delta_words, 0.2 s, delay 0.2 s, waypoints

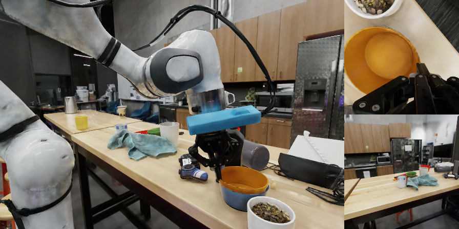R 108 222 415, 15 99 0, -99 15 0, 2. Camera 295, -1 15 99, 100 4 0

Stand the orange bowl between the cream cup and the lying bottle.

R left 2 up 72 near 8 cw 1 close 2
